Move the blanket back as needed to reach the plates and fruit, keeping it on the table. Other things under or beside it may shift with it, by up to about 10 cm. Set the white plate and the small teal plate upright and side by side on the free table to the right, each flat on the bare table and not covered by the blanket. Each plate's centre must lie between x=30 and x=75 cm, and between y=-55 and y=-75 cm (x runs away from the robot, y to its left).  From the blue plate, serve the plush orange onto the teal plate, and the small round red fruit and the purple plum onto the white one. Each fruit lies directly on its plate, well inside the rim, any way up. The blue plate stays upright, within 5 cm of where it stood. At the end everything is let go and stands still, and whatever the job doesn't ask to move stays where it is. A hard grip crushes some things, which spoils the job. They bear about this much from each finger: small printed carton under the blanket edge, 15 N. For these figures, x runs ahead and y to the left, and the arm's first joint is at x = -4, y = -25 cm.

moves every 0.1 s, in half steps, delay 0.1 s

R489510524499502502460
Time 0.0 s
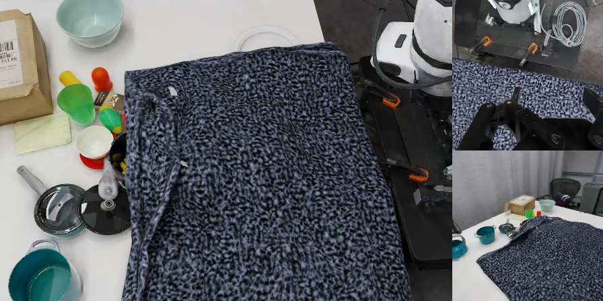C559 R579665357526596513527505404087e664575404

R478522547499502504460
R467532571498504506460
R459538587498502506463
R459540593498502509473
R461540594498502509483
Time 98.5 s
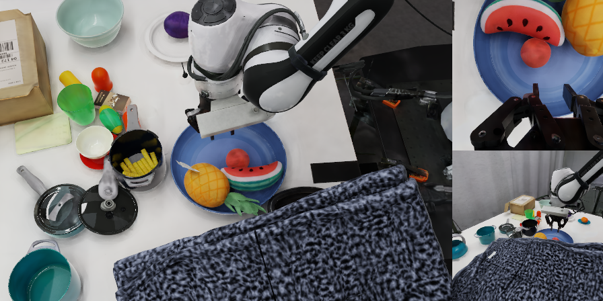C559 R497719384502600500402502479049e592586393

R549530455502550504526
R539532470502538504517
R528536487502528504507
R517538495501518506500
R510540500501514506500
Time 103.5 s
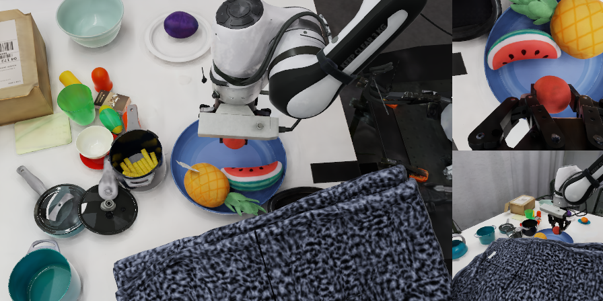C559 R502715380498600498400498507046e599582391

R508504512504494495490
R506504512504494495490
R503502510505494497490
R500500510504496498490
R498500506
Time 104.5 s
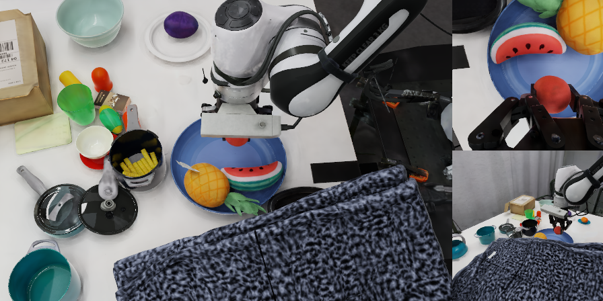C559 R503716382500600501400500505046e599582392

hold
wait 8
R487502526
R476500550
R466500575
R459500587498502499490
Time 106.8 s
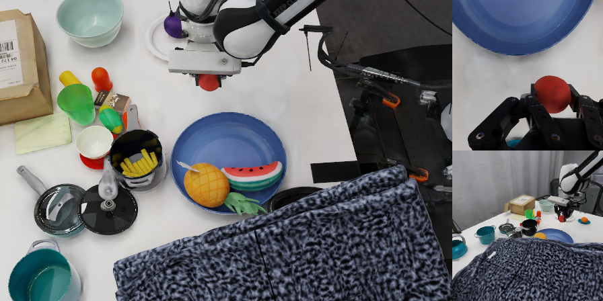C559 R487717421501600502400501508046e586590401

R451514578497504500490
R448514579
R448514579
R448514579496504502490
R447514580
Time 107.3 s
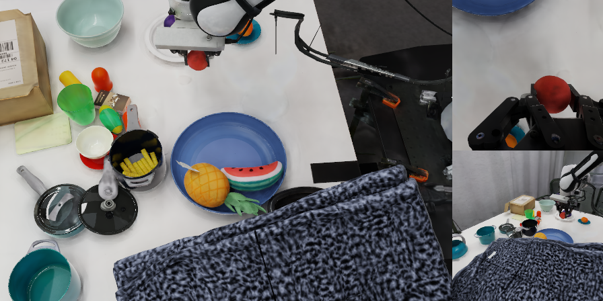C559 R480719438501600502400501510046e579597406

R447514580
R448514579
R447516573496502502490
R451524561
R455532551
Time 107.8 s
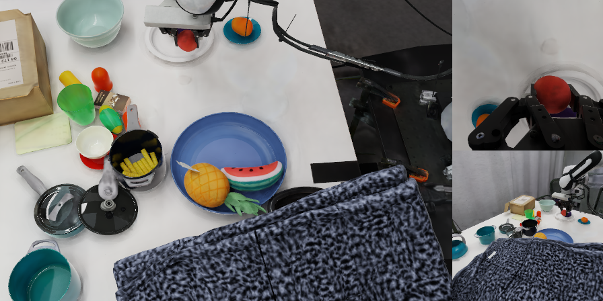C559 R473721454501600502401501512046e573605412

R460540537
R466542527496502502490
R470538515
R474532507
R479526501
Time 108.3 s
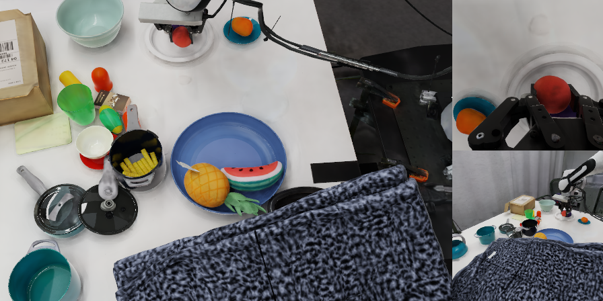C559 R470728461502600502401502513046e569613416

R481520498
R482518496
R482516496
R484512495
R485512493
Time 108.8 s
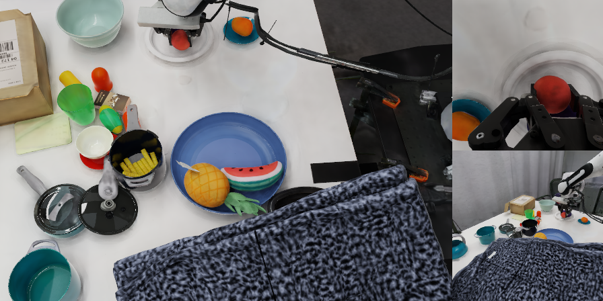C559 R469732462503600502401502513046e567617417

R485512490
R486508489496498505522
R486504489496498505522
R486502489496500505522
R486500492496500505516
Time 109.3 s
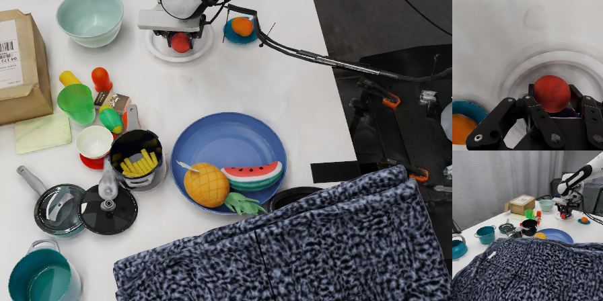C559 R469734462503600502401503512061e566618417

R486500492496500505506
R486500492496500505500
R489500494
R492500497
R496500499
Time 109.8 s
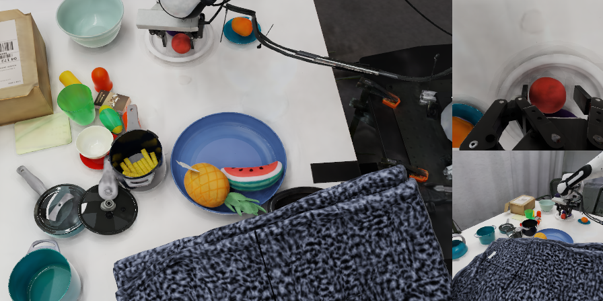C559 R468734461501600500401501513067e566618417

hold
hold
hold
hold
hold
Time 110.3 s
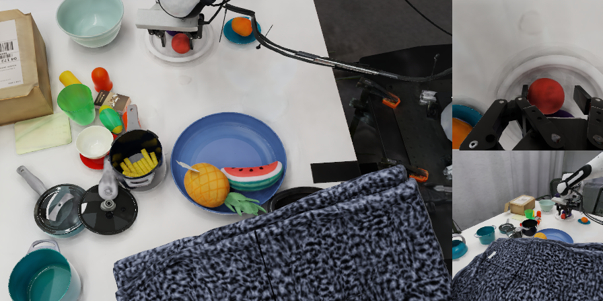C559 R467734461501600500401501512067e566618417

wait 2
R506484499
R508468499
R510438497
R513408493
R542384480500500497520
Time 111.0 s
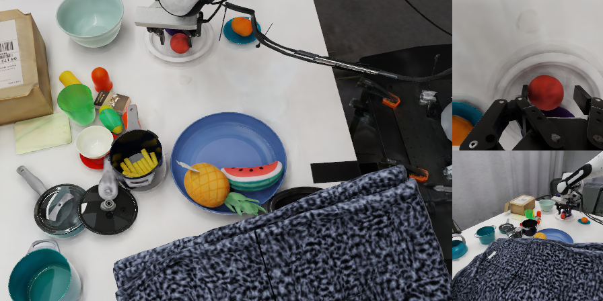C559 R466730462499600501401499512067e568615416

R574372464498500496520
R609376449499500494518
R603410454498500493508
R619418449499500492500
R619432454501500493500
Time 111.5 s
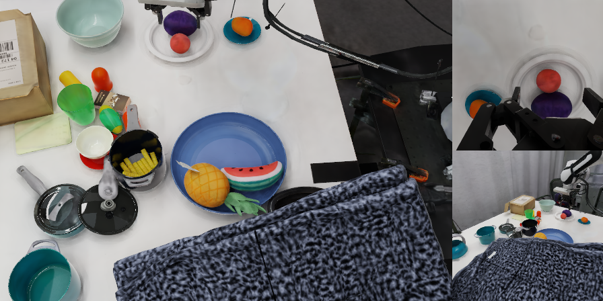C559 R473711456497600499401498512088e576602413

R616436457502500491500
R593450467502500494500
R567466477
R548482487
R537492496505504497500
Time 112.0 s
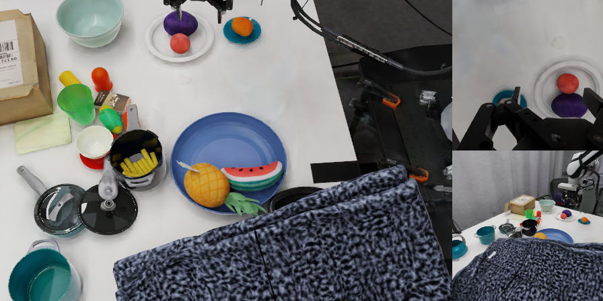C559 R484703451499600498401500511087e585591410

R530496498505504497500
R526494500507502498500
R520490498
R514490496
R507492498
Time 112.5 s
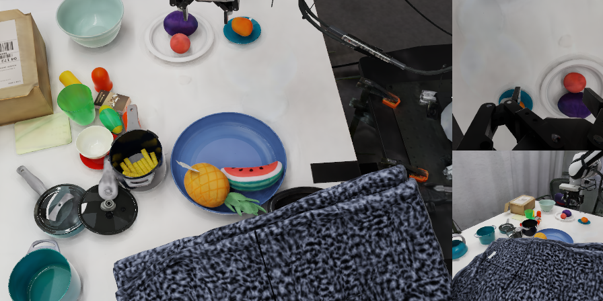C559 R487703451501600500401501512087e587589410

R503496500
hold
R498504503
R496504502
R496504502
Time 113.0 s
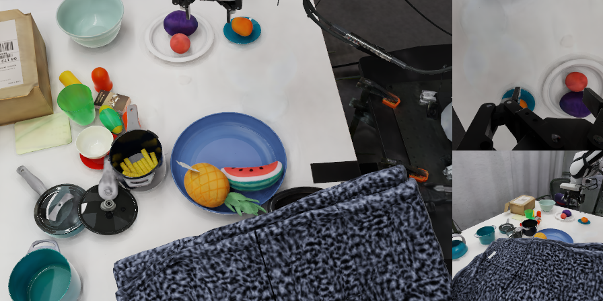C559 R488703451500600501401500512087e589588409

R496502502
R496502502
R496502502
R496502502
R496502502
R496502502
R496502502
R496502502
R496502502
R496502502
R496500502
R496500502
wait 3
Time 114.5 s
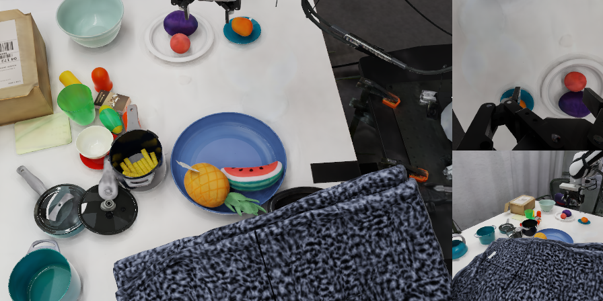C559 R487703451500600501401500512087e588589409

done
